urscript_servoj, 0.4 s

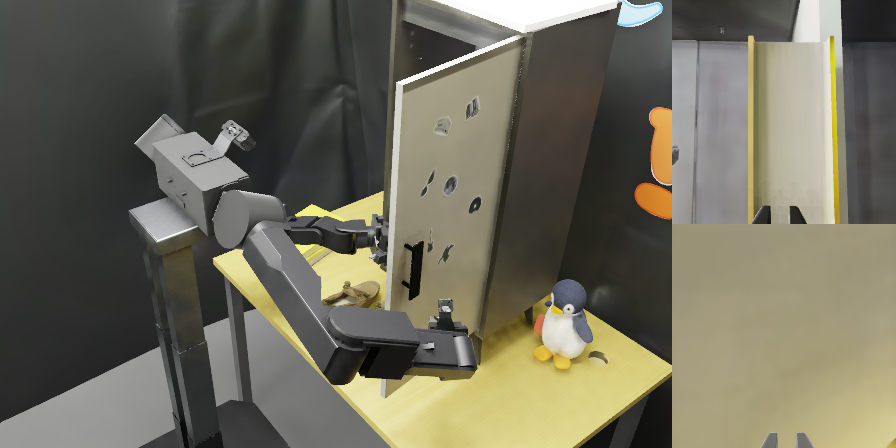R joints 29 80 -10 -73 -24 67 -53, 292 -474 361, 49 85 -20, 86 -50 0, 7. L joints 32 5 -61 91 -61 -21 -39, 456 -197 367, 87 -49 -5, -5 1 -100, 7. Camera -552 -1254 1394, 49 66 -56, 80 -59 0
servoj([0.5010, 1.3942, -0.1739, -1.2747, -0.4211, 1.1727, -0.9208]) # right
rq_move(238) # right
servoj([0.5601, 0.0952, -1.0608, 1.5802, -1.0609, -0.3720, -0.6854]) # left
rq_move(238) # left

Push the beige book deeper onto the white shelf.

rq_move(241) # right
servoj([0.5587, 0.0903, -1.0658, 1.5671, -1.0573, -0.3766, -0.6841]) # left
rq_move(237) # left
